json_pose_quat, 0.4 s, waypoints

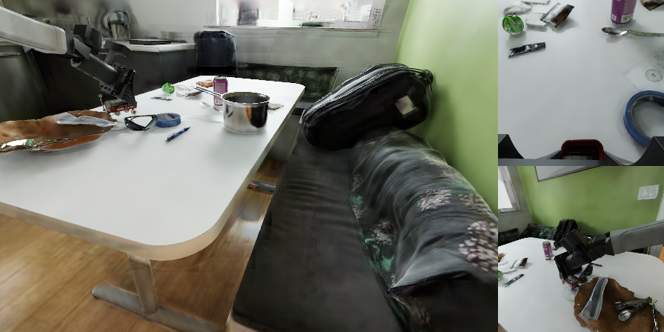R 565 358 72, 79 17 -59, 13 -99 -11, 47. Camera 190 -508 299, 68 55 -48, 65 -76 4
{"arm": {"position": [0.565, 0.358, 0.072], "rotation": [0.078, -0.891, -0.035, -0.446], "gripper": 0.047}}

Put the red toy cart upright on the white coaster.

{"arm": {"position": [0.554, 0.353, 0.060], "rotation": [0.084, -0.896, -0.040, -0.435], "gripper": 0.003}}
